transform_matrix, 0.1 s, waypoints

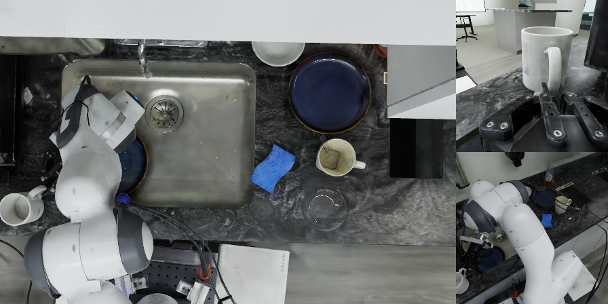R 326 327 168, -73 65 -20, 67 74 -2, 16. Camera 415 -148 1509, 4 0 -100, 11 -99 0
matrix: -0.136 0.667 -0.732 0.326 0.143 0.745 0.652 0.327 0.980 -0.016 -0.197 0.168; gripper: 0.016

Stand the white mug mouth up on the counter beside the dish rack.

matrix: -0.159 0.669 -0.726 0.320 0.143 0.743 0.654 0.327 0.977 0.000 -0.214 0.174; gripper: 0.000
